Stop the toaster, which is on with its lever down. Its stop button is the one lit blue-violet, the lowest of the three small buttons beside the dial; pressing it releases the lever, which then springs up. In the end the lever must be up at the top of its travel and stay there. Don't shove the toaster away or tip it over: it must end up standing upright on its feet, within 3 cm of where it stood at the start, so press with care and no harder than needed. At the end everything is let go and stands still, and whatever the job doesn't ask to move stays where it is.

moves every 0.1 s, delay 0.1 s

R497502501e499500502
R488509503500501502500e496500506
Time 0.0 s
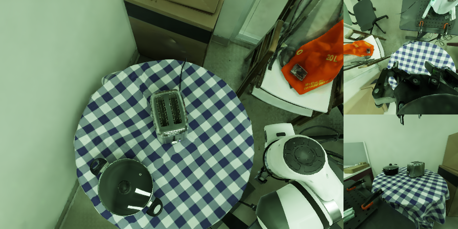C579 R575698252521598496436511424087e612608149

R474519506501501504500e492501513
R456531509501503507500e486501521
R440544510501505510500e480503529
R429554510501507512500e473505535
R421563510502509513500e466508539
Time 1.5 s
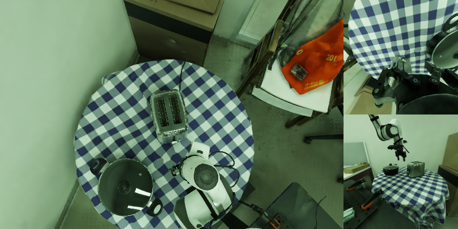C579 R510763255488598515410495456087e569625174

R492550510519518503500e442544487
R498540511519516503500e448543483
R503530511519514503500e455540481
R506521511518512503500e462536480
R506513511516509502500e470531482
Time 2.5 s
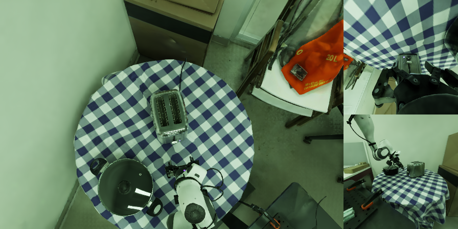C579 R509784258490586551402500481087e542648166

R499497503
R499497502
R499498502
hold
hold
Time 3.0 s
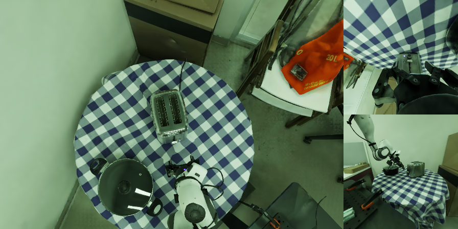C579 R509783259490585552402500482087e542648165

hold
hold
R502514507500500500460
R504527514500500500460
R505536519500500500460
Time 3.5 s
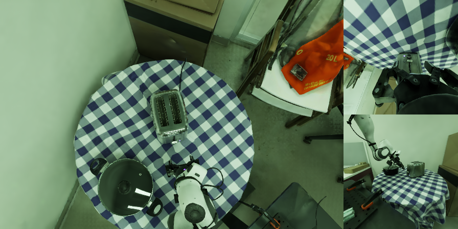C579 R509784259490585552402500481079e542649166

R504544525500500501460
R502545527500499501460
R499542526500499502460
R496530519500500502460
R494524516500500502465
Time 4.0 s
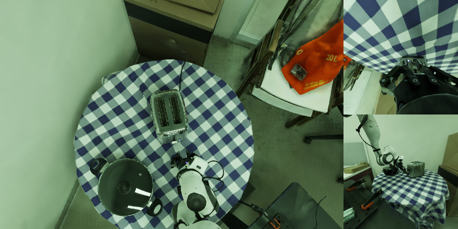C579 R512797267491585552402502481029e540659176

R493520513499499502475
R492518512499499502485
R495517512499500502495
R496515511
R496513509
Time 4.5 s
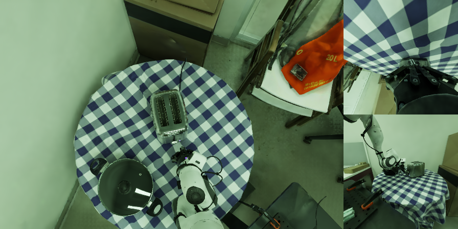C579 R512803271491584553402502480000e540666180

R495512508499499502500
R495511508
R496510508
R497508508
R496507507
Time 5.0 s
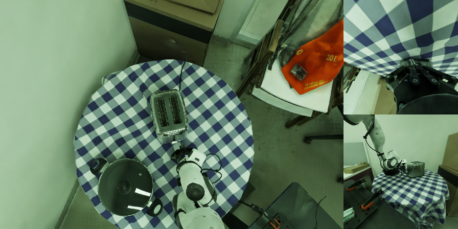C579 R512806274491584553402502479000e540669182

R496506504
R496505502
R496504501
R497504501
R497504501
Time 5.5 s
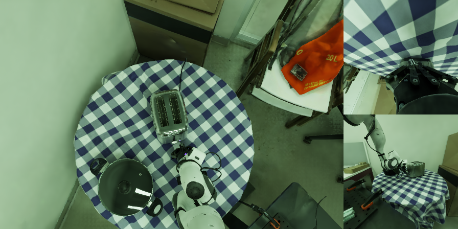C579 R511806275490584553402502479000e540670183

R498503501
R499502501
hold
hold
hold
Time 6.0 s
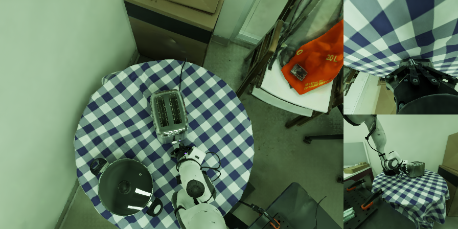C579 R511807275489585552402500480000e541670185

hold
hold
hold
hold
R500500504
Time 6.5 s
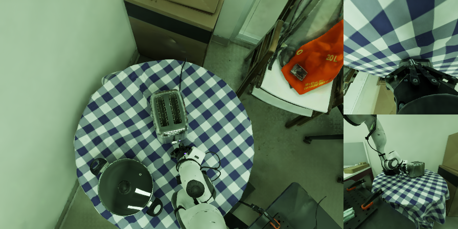C579 R510807275489585552402500479000e541670185

R500500508
R499500512
R499500515
R499501514
R499502513
R499502509
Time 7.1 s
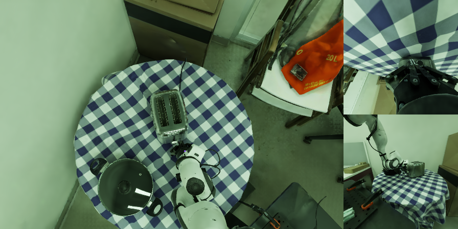C579 R510807278488584553402500479000e541671187

R499502508
R501502497
R504501486
R507490472
R510478460
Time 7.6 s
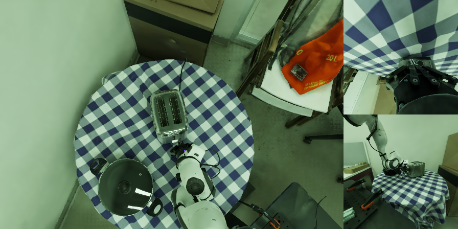C579 R510807278488584553402500479000e541670186

R511458454499501499540
R512440452498502500540
R513426458497502500540
R515439469497502499540
R518437473497502499540
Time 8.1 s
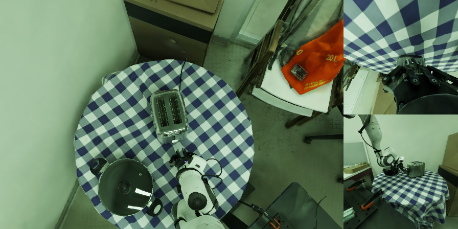C579 R509795267487583554403499477025e541659179

R518458479496503498540
R517473483496503498540
R514486485496502498538
R512493489497502498528
R511495491497502498519
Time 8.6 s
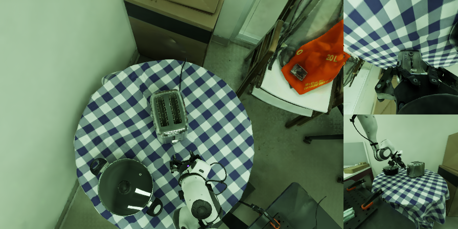C579 R511783263487583553403499477072e545647172

R509495492497502498510
R506494493
R503494495
R502496497
R502498499
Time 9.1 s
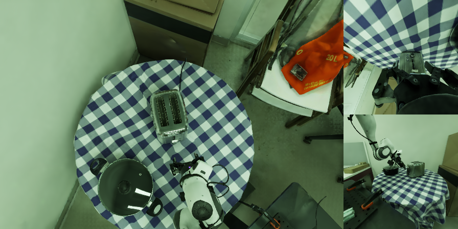C579 R513782261489585552402500479087e545645170

hold
R500501502
R499502502
R499502502
R499502502
R499502502
R499502502
R499501502
R499501502
R499501502
R499501502
R499501502
R499501502
R499501502
R499501502
R499501501
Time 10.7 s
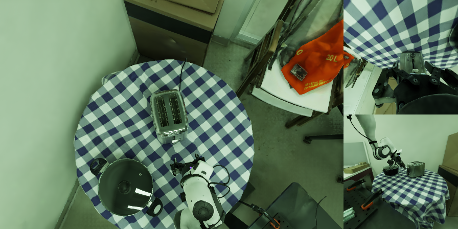C579 R514781261489585551402500479087e546644170

R499501501
hold
hold
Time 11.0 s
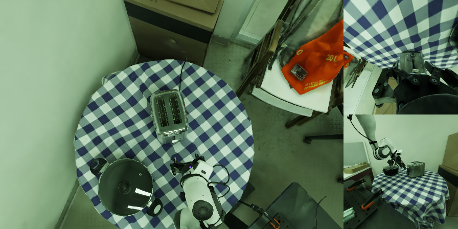C579 R514781261489585551402501479087e546645170

done
